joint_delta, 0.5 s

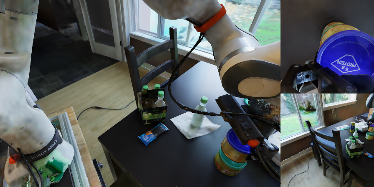R joints -8 31 -26 -107 19 134 -18, 540 -345 131, 1 0 -100, 47 88 1, 82. Camera 148 -402 575, 38 66 -65, 85 -52 -3

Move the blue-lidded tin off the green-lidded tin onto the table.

R500507500509488494516460
